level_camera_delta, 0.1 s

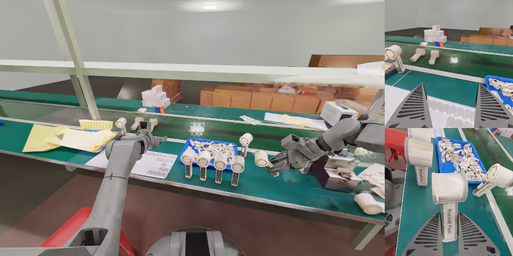R 377 514 579, -42 80 42, 35 -28 89, 38. L -210 460 749, 1 44 90, 100 -2 0, 119. Base. Camera 605, 0 46 89, 100 0 0

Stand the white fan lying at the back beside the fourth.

R473493489504503529487 L500500500 B500500500
